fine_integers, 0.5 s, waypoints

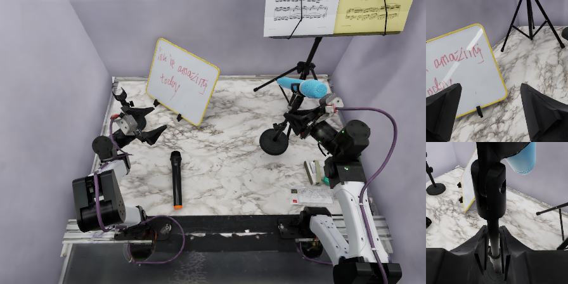R 287 -207 334, 79 61 5, 61 -79 3, 12. L 331 235 255, 56 -81 19, -77 -59 -24, 75. Camera -165 35 949, 50 0 -87, -1 -100 -1
28652,-20712,33361,-17969,-6385,-18998,1166,33099,23460,25523,14143,-9762,19470,7517

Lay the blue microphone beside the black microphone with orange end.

29899,-10694,34004,-15833,-8194,-18188,0,31779,16619,29107,11827,-11656,18998,7630
